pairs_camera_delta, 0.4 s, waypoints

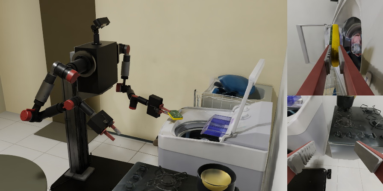R -155 222 1576, 75 66 -5, -34 31 -89, 70. L 166 114 1906, 79 35 -51, -13 90 42, 11. Camera 825, 0 -94 -34

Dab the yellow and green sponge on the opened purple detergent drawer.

R: position x=-1 y=+0 z=-3 rotation rx=+0.0 ry=+0.0 rz=+0.1 | L: position x=-50 y=+37 z=+20 rotation rx=-4.1 ry=+6.9 rz=-3.2 grip=-11
